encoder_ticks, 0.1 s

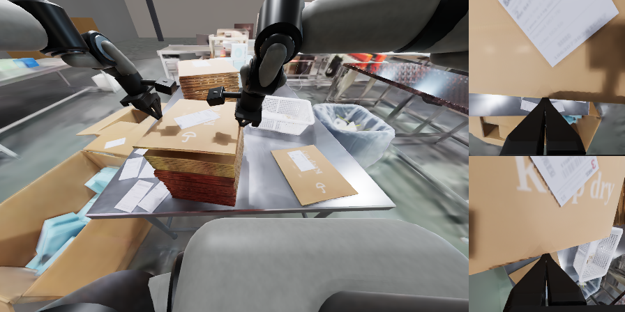R joints -98 34 -70 -118 63 70 -16, 429 35 266, 36 16 -92, 93 -11 35, 0. L joints -109 67 -97 -84 28 -3 -75, 456 310 272, 8 -20 -98, -99 9 -10, 0. Torso joints 517. Base. Camera 63 61 499, 69 0 -72, 0 -100 0
935,2434,1254,703,2765,2844,1869,0,811,2810,945,1091,2370,2009,1196,0,517,0,0,2048

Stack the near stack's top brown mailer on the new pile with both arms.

931,2477,1245,677,2716,2813,1814,0,798,2804,938,1055,2387,2048,1211,0,517,0,0,2049
